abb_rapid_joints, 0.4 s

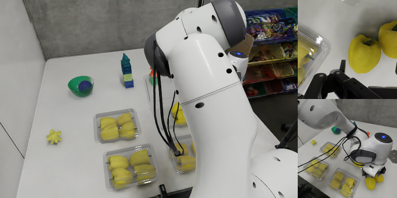R joints 14 49 -44 -116 55 143 83, 493 -306 117, 0 -3 -100, 52 -85 3, 82. Camera -112 214 860, 73 -19 -66, -26 -97 0
MoveAbsJ [14.0,49.0,-43.7,-115.8,54.5,142.7,83.2], vmax, fine, tool0;
g_MoveTo 82.5;

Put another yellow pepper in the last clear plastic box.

MoveAbsJ [13.9,47.7,-44.9,-117.6,55.4,141.0,87.3], vmax, fine, tool0;
g_MoveTo 83.0;
